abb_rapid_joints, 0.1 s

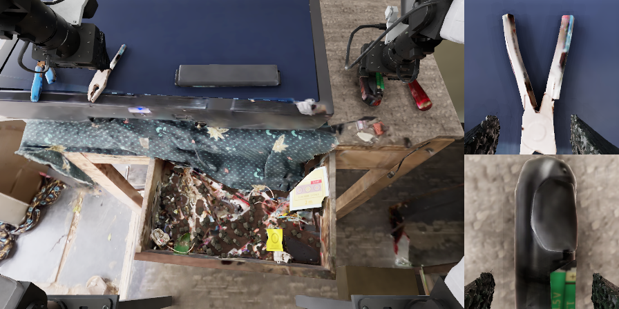R joints -2 127 98 -39 2 5, 513 -333 47, 37 -5 -93, -13 -99 0, 70. L joints -4 108 93 -52 0 0, 447 277 150, 39 -4 -92, -8 -100 1, 52. Camera 49 5 557, 44 0 -90, 0 -100 0
T_ROB_R: MoveAbsJ [-1.7,127.0,98.0,-38.8,2.1,4.9], vmax, fine, tool0;
T_ROB_R: g_MoveTo 69.9;
T_ROB_L: MoveAbsJ [-4.4,107.7,92.9,-51.8,0.4,-0.3], vmax, fine, tool0;
T_ROB_L: g_MoveTo 51.6;

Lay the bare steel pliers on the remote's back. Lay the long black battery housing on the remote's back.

T_ROB_R: MoveAbsJ [-2.0,128.8,98.4,-36.4,1.4,3.2], vmax, fine, tool0;
T_ROB_R: g_MoveTo 69.7;
T_ROB_L: MoveAbsJ [-4.4,109.2,91.5,-49.2,0.2,-0.5], vmax, fine, tool0;
T_ROB_L: g_MoveTo 50.4;
